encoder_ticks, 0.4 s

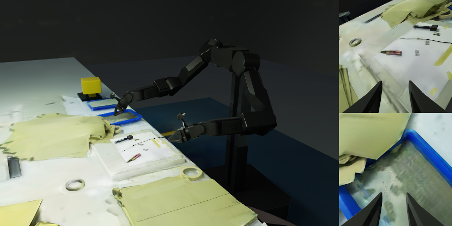R joints -43 20 31 -51 -36 -34 48, 630 -363 70, 54 -29 -79, -44 -90 3, 36. L joints 10 -46 -12 87 33 -30 -18, 485 314 149, 77 -48 -42, -60 -78 -20, 40. Camera 1006 1677 819, -33 -88 -34, -94 35 0
1558,2279,2397,1468,1642,1658,2592,36,2167,1526,1911,3038,2427,1705,1840,40

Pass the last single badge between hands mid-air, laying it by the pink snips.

1549,2257,2391,1484,1642,1665,2564,37,2167,1526,1911,3038,2427,1705,1840,41
